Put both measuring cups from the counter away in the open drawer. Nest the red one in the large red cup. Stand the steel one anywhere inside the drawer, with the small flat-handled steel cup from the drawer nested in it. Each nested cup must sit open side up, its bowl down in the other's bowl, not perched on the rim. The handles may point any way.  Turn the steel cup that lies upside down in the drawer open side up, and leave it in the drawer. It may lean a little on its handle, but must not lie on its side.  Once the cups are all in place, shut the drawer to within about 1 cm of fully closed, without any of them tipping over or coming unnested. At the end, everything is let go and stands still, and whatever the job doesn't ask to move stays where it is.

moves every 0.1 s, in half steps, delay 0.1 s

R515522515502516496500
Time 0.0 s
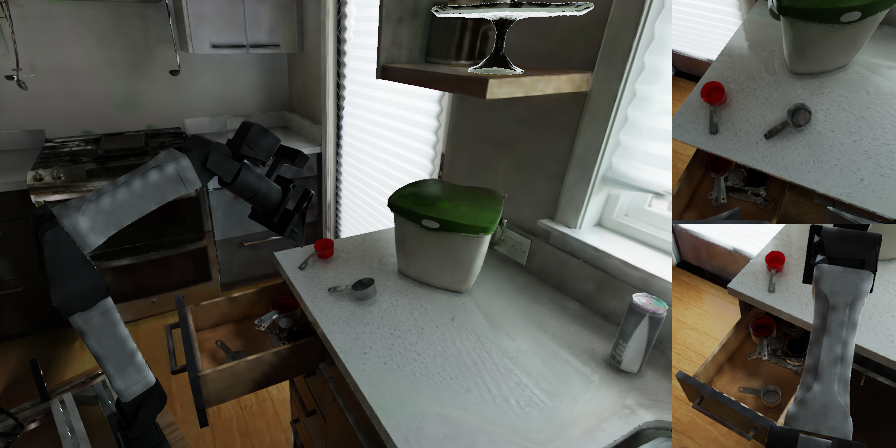C526 R476596428553567552570500428073

R529542529507530493500
R520554520502528498500
R521582510496538504500
R534584517500546500500
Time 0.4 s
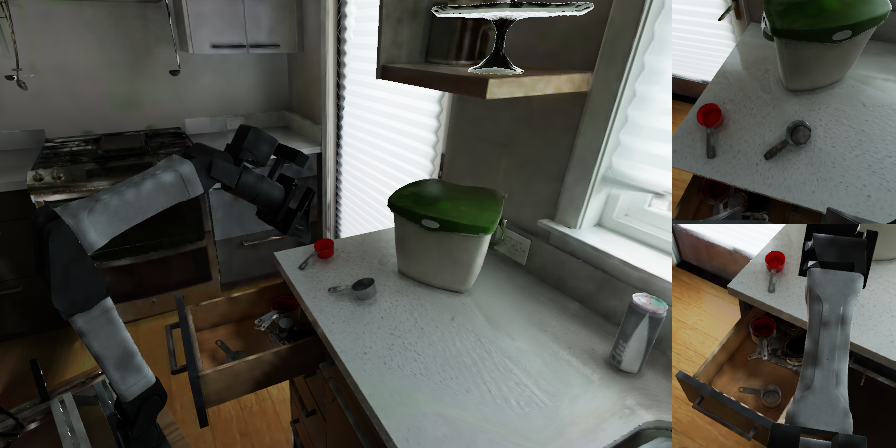C526 R480597434562560551564500423073

R525576510498538502500
R529590509496542504493
R538598518496548502493
R531594515494538503500
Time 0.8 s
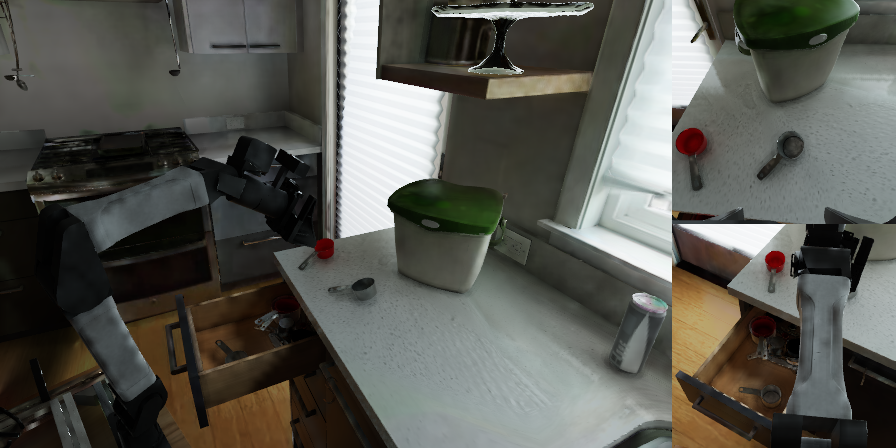C526 R485601439573553543549503413066

R531608513491542505496
R537604516496548500500
R527588513496538502500
R529596513496542502500
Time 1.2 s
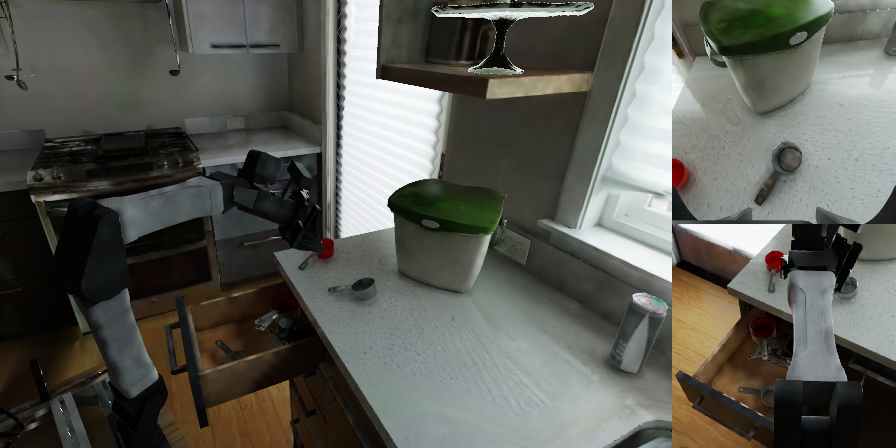C526 R490610445581549531532506406057

R538590518500548496500
R540604524500552496493
R536616522496554498493
R529588513498544496500
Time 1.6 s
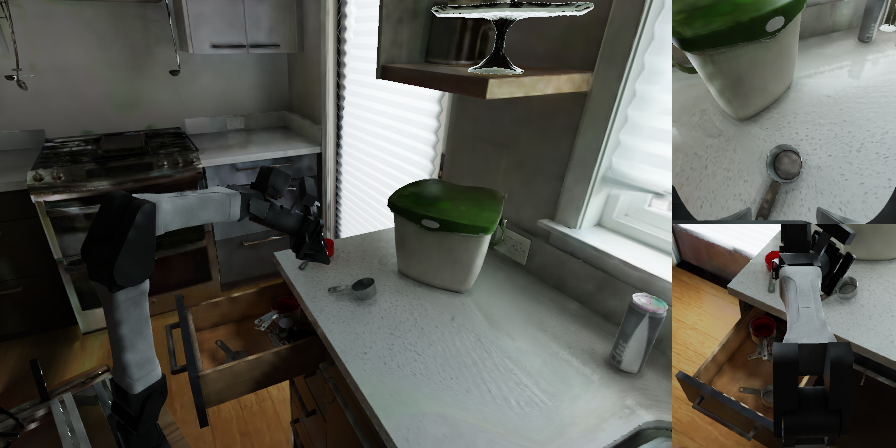C526 R495621449587547514512507401052

R533562517505542490496
R534542519509540487500
R534542523507538489500
R521542512503528492506
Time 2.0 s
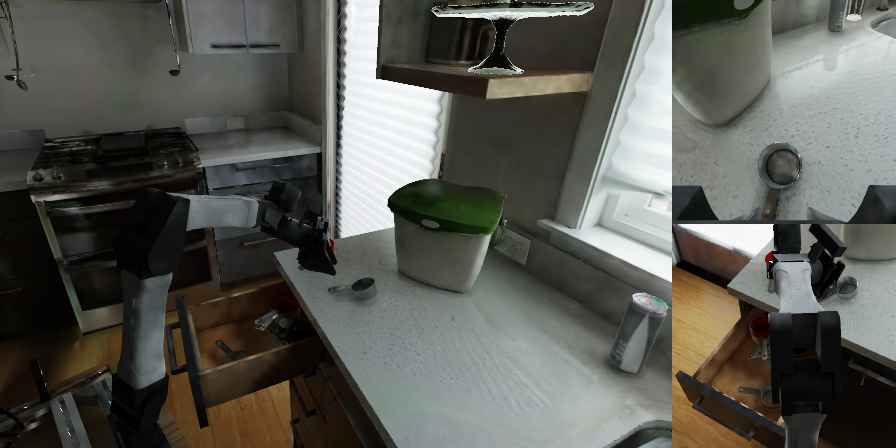C526 R500630453590544498493509401042

R515544509501524494500
R513538509501522494500
R515538513500520496500
R511542511498518496500
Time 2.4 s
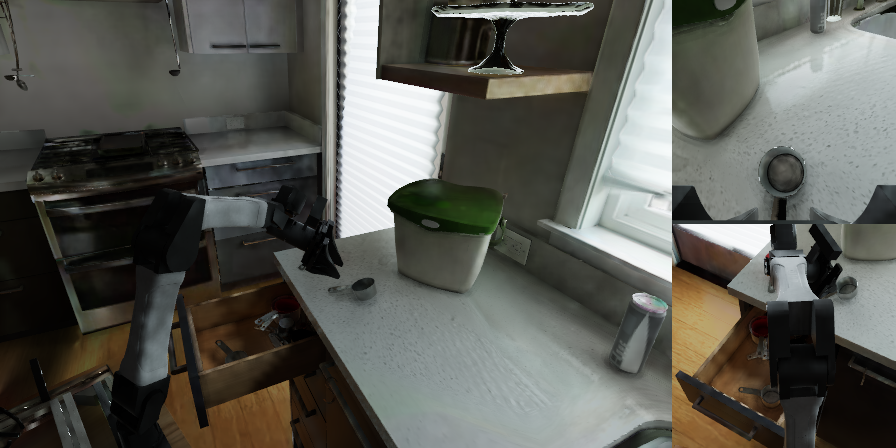C526 R503633455590542488482512402044

R511542509498516498500
R509540509498514498500
R509538509498512498500
R507538509498512498500
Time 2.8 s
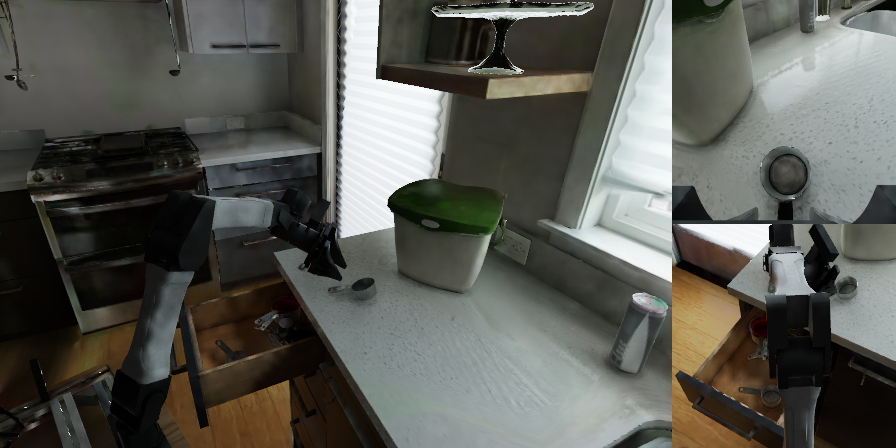C526 R505636457590541483475514404044

R503536506496510498500
R502534504496506500500
R500532502494504499500
R500530500492504501500
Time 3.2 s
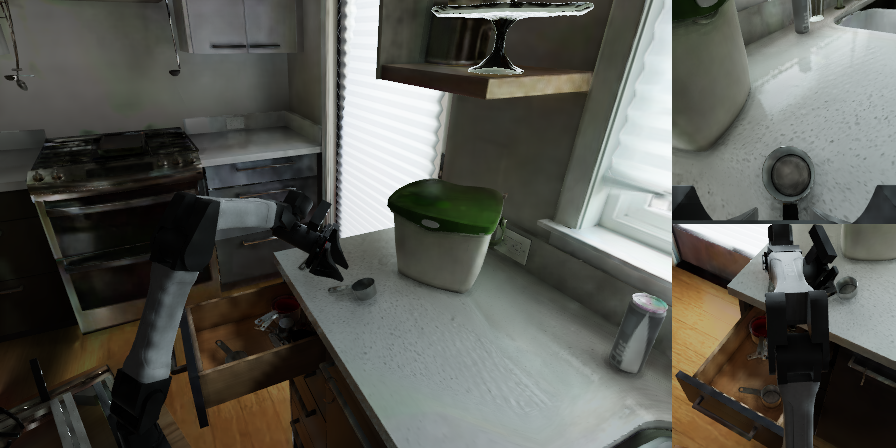C526 R505637458590540480472516405044

R500530500492502501500
R500530500492502501500
R498530500494500501500
R498520500
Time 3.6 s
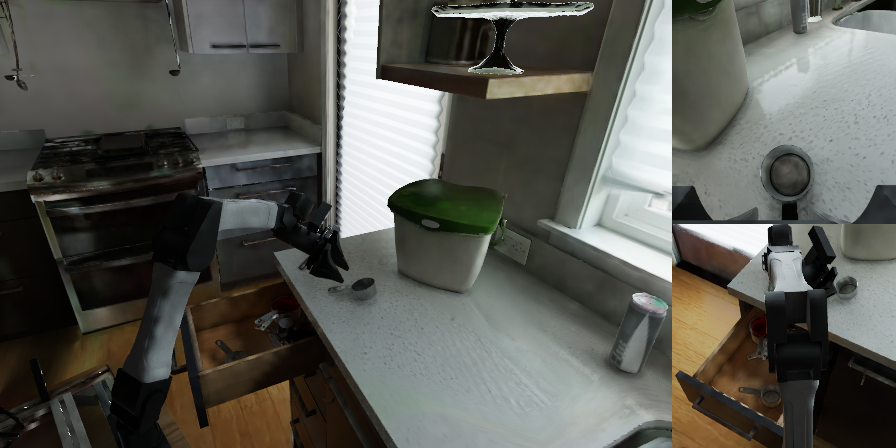C526 R506638458590539479471515405044

R496512498
R497510494
R497510494
R496510496
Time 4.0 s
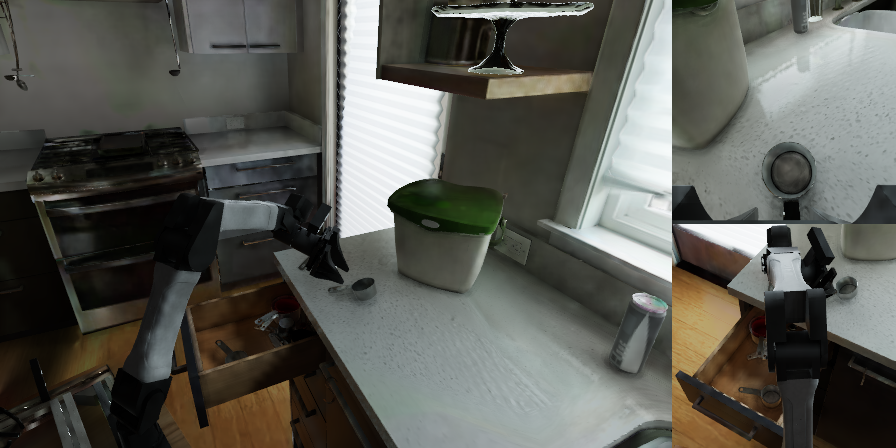C526 R506639458590539479471515405044

R496510496
R498506496
R498504498
hold
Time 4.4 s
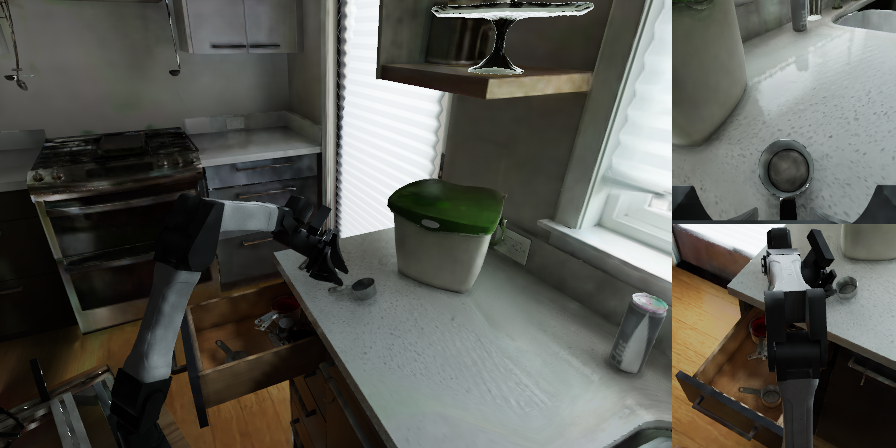C526 R505640458589539478471514405044

hold
hold
R506516499490500499500
R510534497480500498500
R511548495474500499500
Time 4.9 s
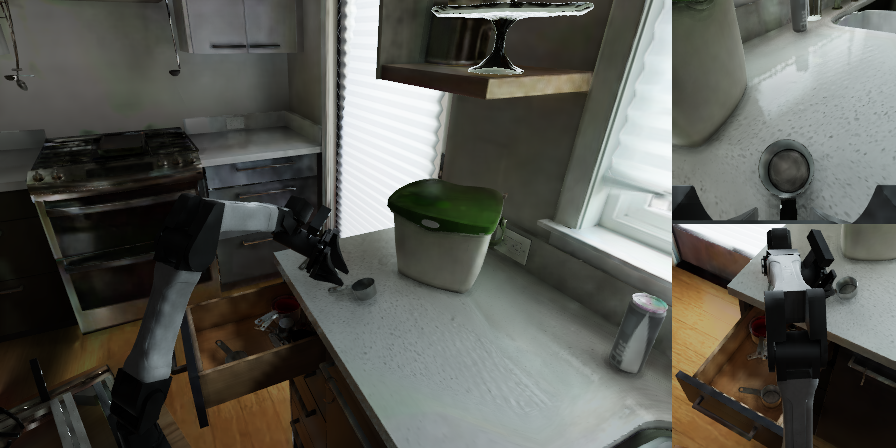C526 R506641458590538478471513405044

R509554493472500503500
R505532494482500502500
R504508498490500499500
R504490500
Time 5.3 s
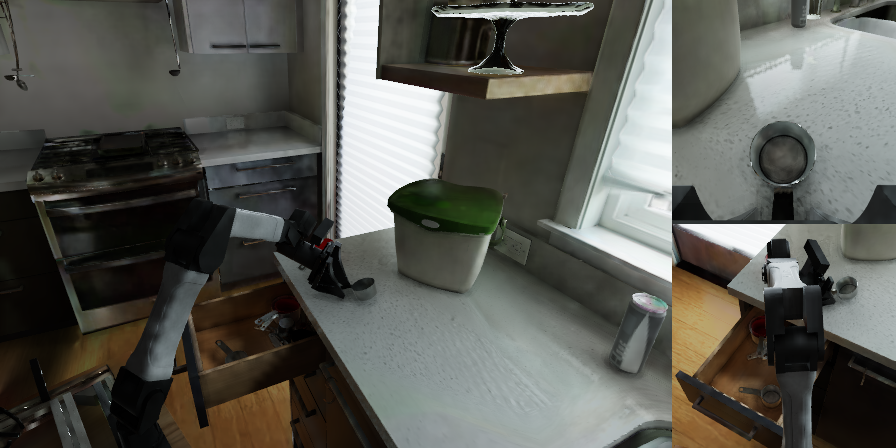C526 R507650457589537473471502404044

R504488500
R504490502
R504490502
R502492504500500500493
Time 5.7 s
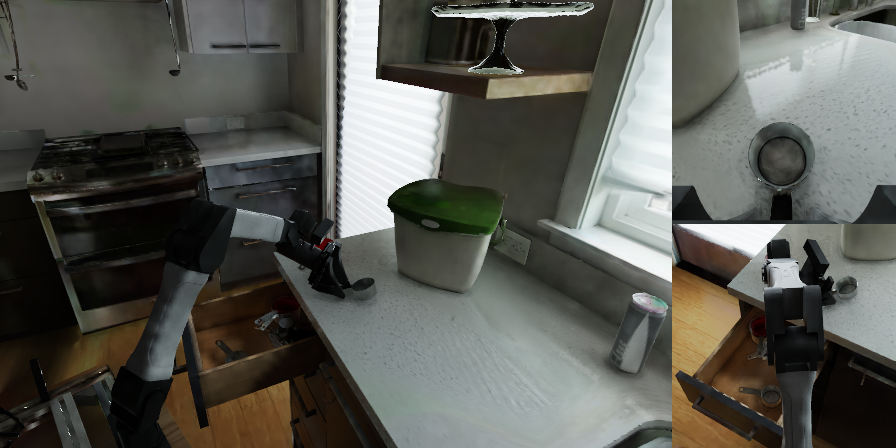C526 R507649457589536473470501404044

R502492504500500500493
R504492504502500500487
R503490506502500498487
R504494504502500498487
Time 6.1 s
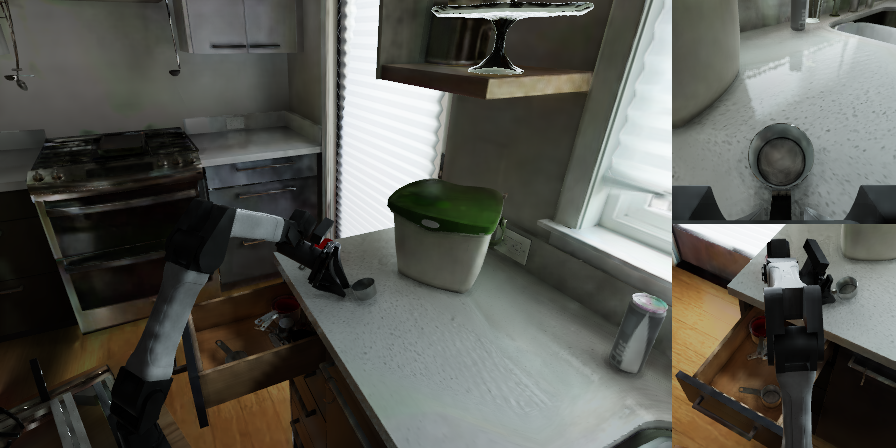C526 R507649457589536473471500404026

R502496502502500500489
R502498502500500500488
R502498502500500500490
R500500500500500500491
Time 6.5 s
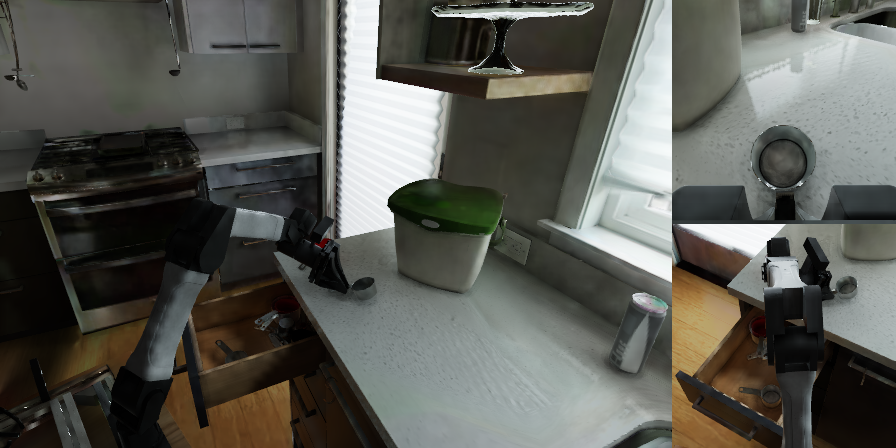C526 R507648457590535473471501404015

R500502498500500500494
R500504498
R498456502502494500490
R495410506504490498490
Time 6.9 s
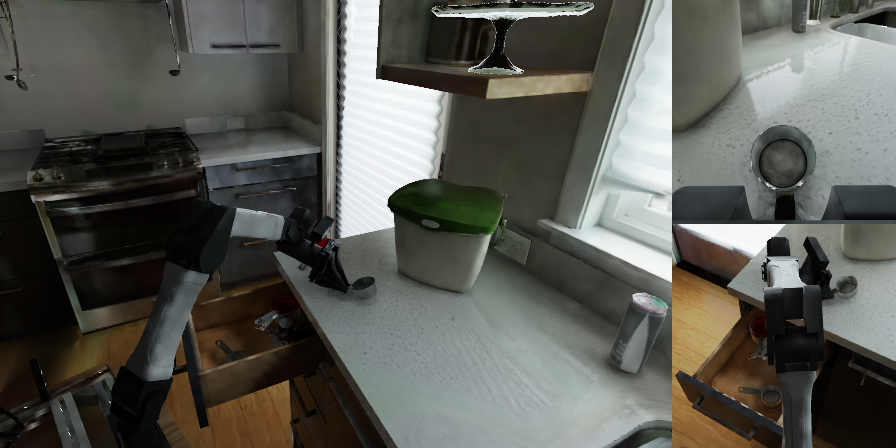C526 R507648457590535473471501404015

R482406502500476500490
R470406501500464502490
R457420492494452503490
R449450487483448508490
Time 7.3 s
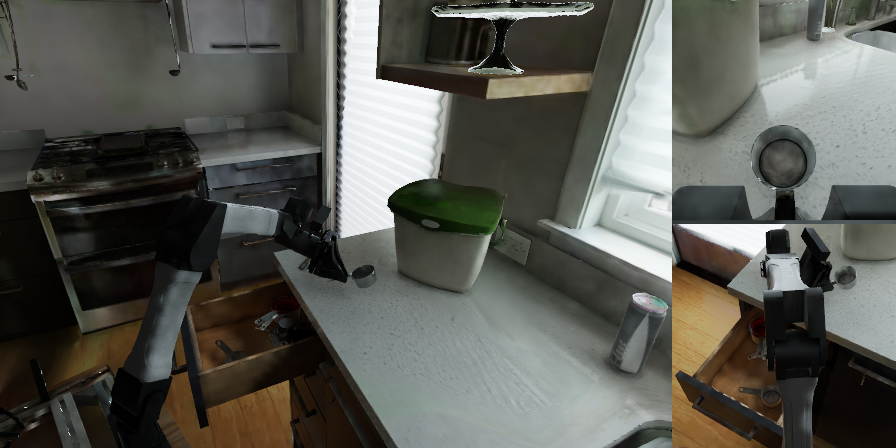C526 R506639459592535483481503402009

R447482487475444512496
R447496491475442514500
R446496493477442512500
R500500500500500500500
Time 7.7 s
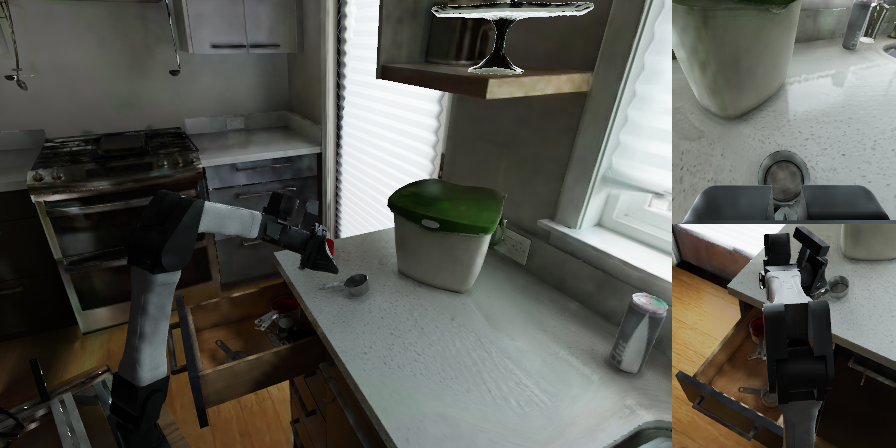C526 R500636458593538503506494400000

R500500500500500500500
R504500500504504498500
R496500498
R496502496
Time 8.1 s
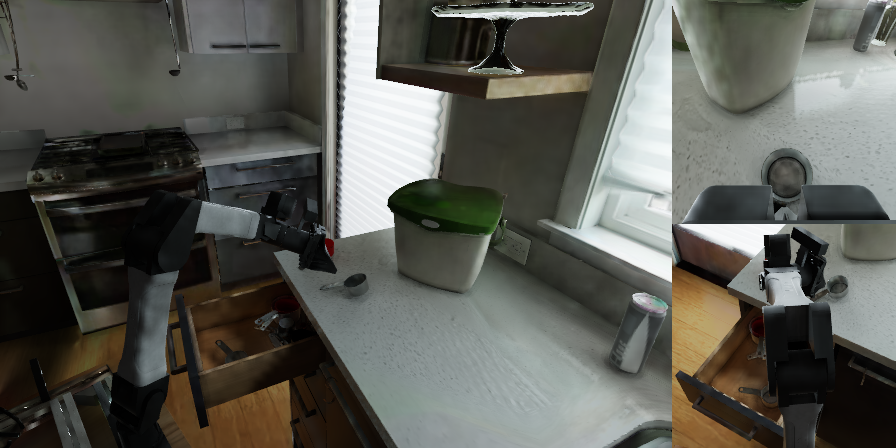C526 R500636459592538505509492401000

R496502496
R498512498506510499514
R502522498512520499514
R506532501516530498527
R510534505520536496512
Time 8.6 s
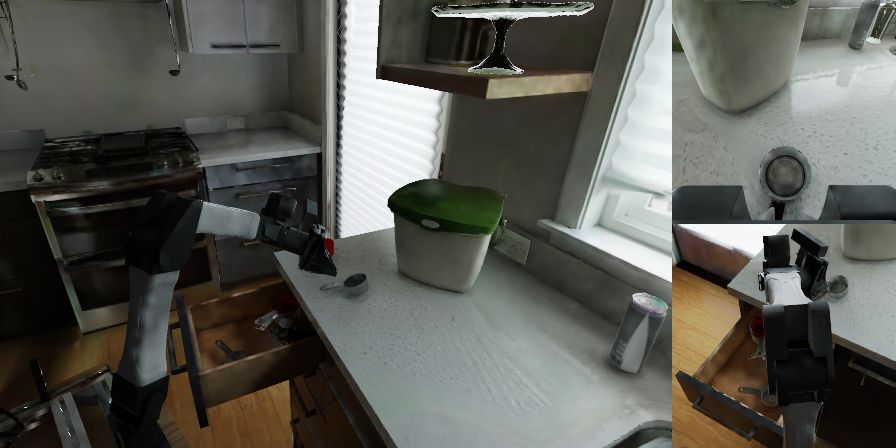C526 R500638458592538502505493400018

R513524509525538492521
R513514511529540489512
R513500511527530489508
R509494511523518490500
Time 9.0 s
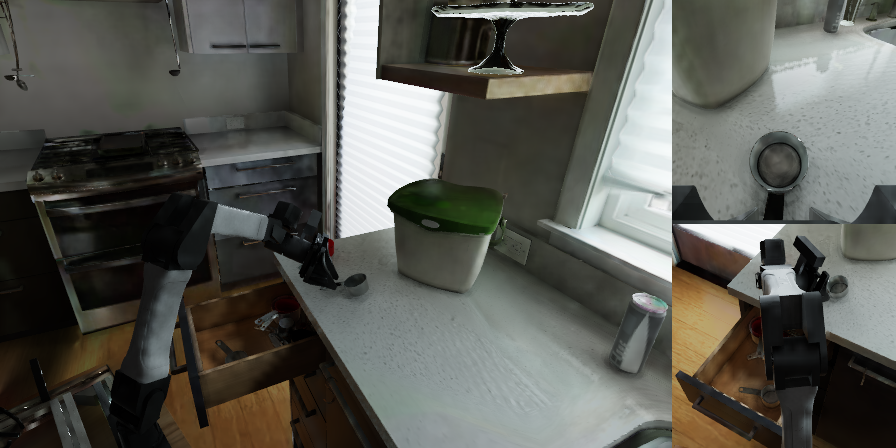C526 R500644458592538488488498401044

R507488507515510491500
R506488505511506495500
R504490504509504495500
R503490506506504497500
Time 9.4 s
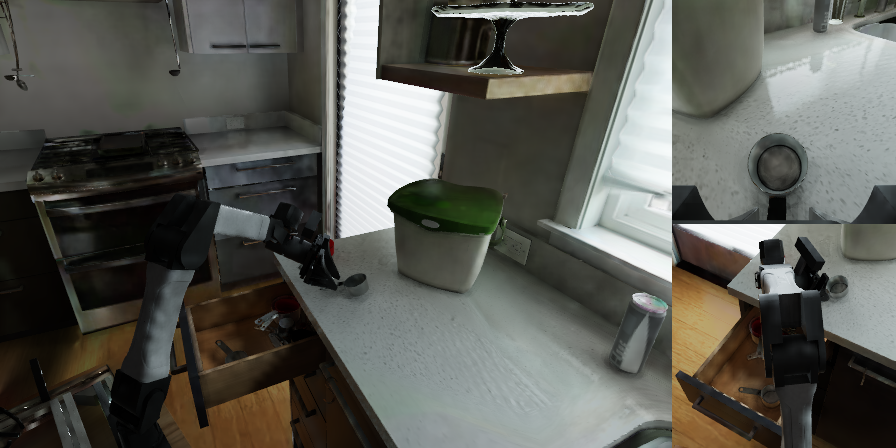C526 R501644459592537485483503401043

R504502504500502498500
R504512502496502498500
R502524498492500499500
R500522498492500501500
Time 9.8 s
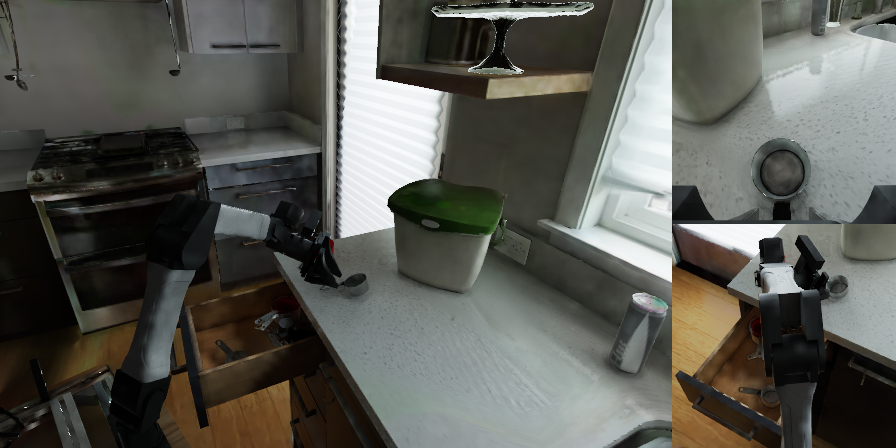C526 R502644460592535485481506402043

R498522496490500503500
R500522496488498503500
R500524498488498501500
R500524498488498501500
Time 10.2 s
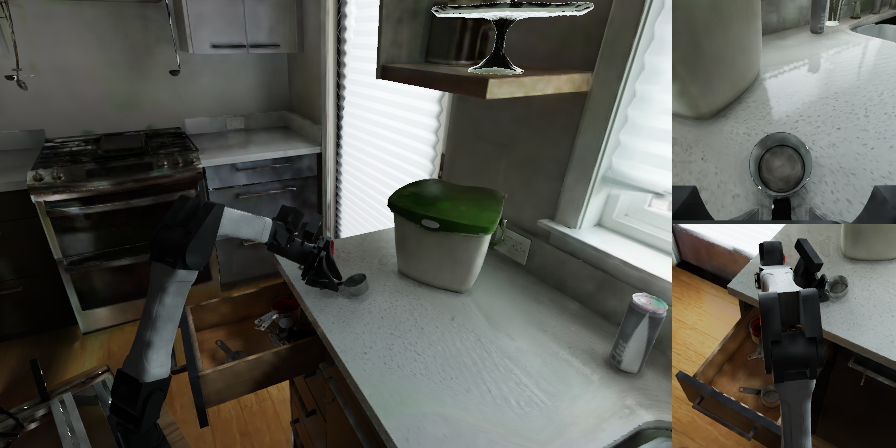C526 R502647460592535483481503402043

R500518496488498501500
R499514494490498503500
R498510496492498501500
R498506496494498501500
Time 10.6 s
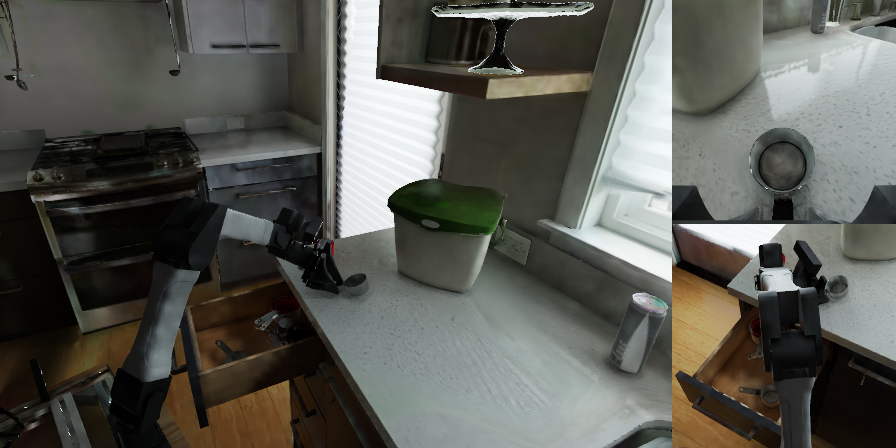C526 R503648460592534483481501402043

R498506496494498501500
R498508496494498503500
R498508496494498501493
R498508496496498502493
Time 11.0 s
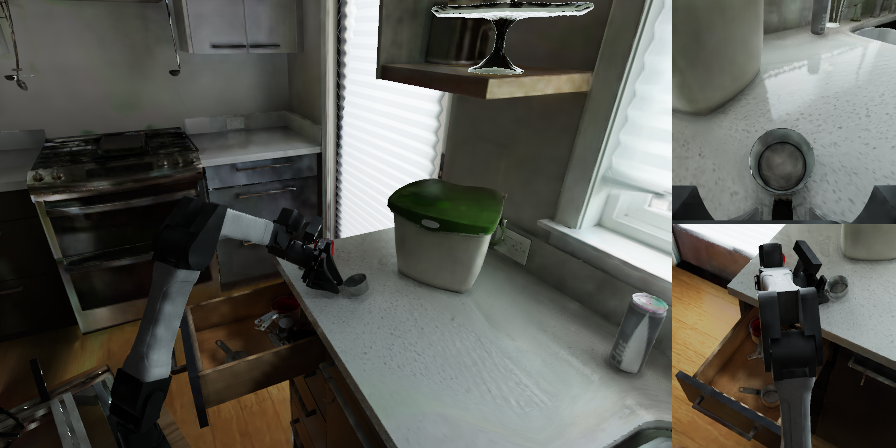C526 R503648460592534483481500402040

R498508496496500502487
R496508496496500502487
R498508496498500502487
R498506498500500502489
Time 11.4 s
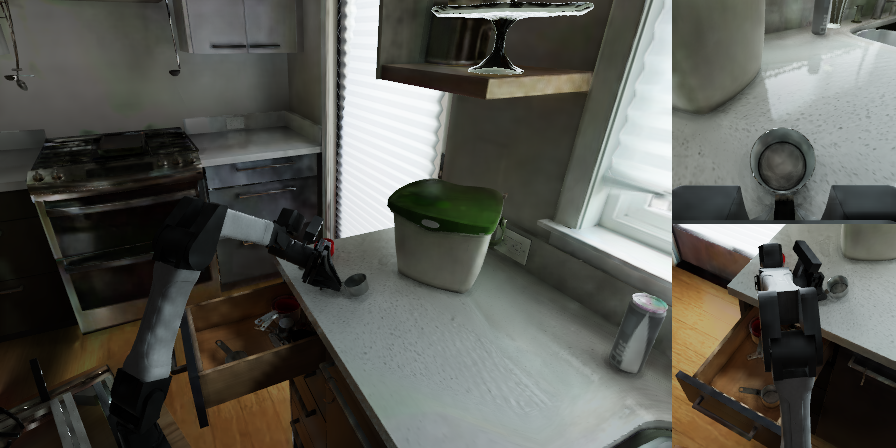C526 R503649460592534483482499402018

R498504498500500502489
R498504498500500502491
R498504498500500502494
R498504498500500500494
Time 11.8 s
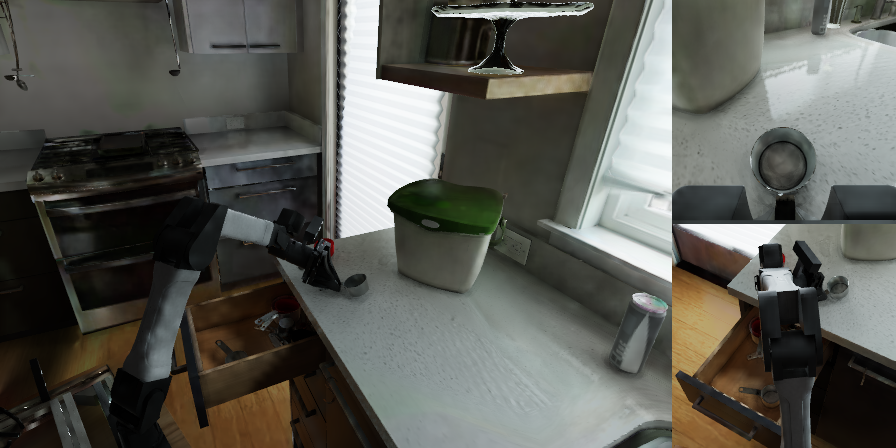C526 R503649459592534482482499402015

hold
R498504500
R498504500
hold
R498504500
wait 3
R498504498
hold
hold
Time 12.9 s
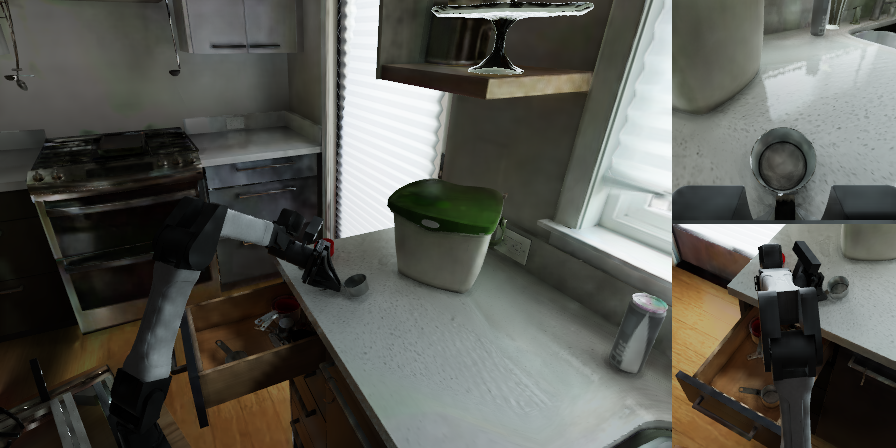C526 R503649459593533482481499402015

hold
hold
R496456502502494502490
R493408505504490500490
R476410502500476502490
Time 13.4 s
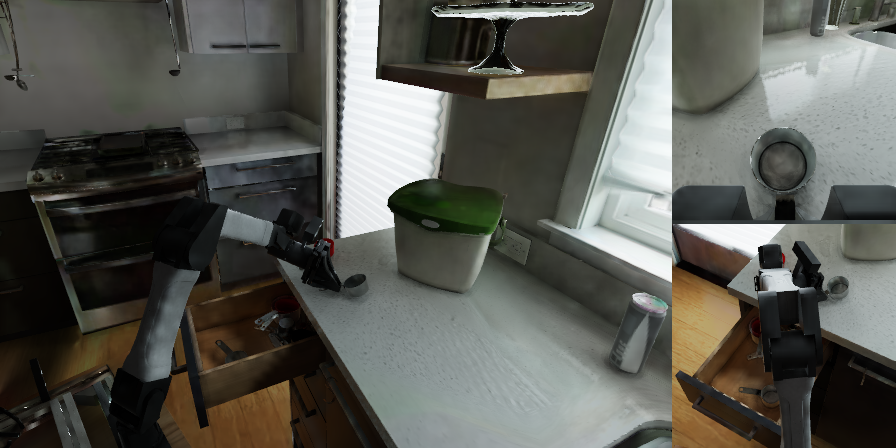C526 R502649459592534482482497402015

R464412503500462500490
R452420497496454500490
R448432495490450499490
R452444495488448499490
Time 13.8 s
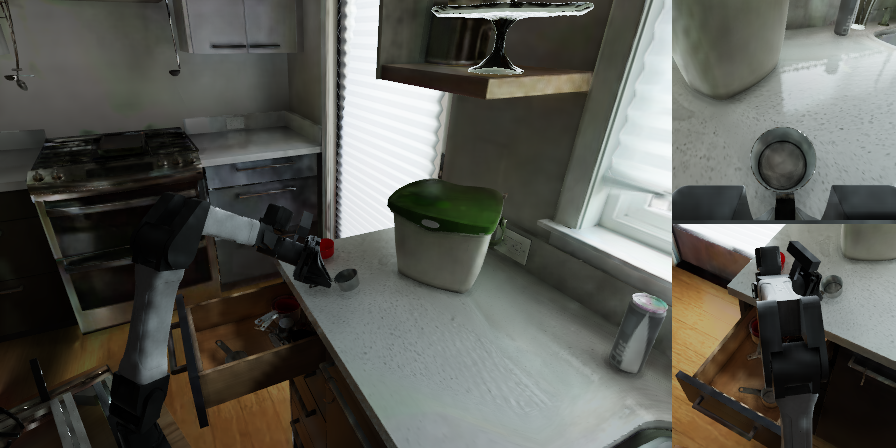C526 R495644458593538498500495400015

R452450497488448499490
R452450499488448499490
R451446503490448499490
R451444505492446497490
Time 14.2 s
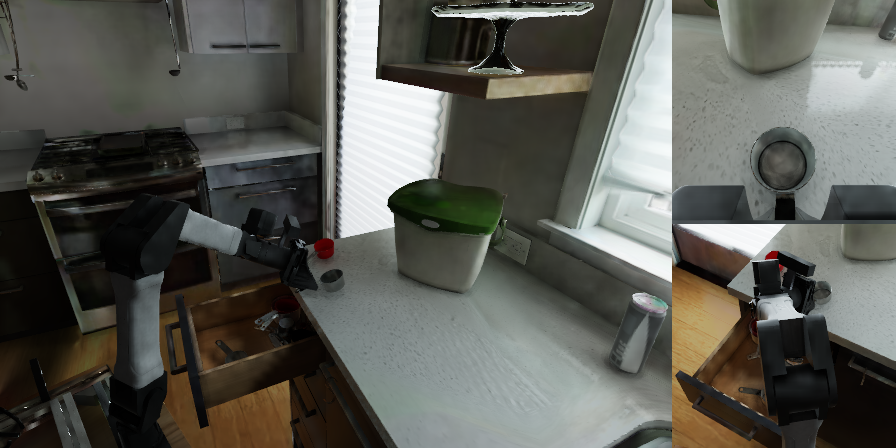C526 R486645455588543519527487405015

R451444505496446498490
R451446507496446498490
R451448509496446496490
R451450509496446496490
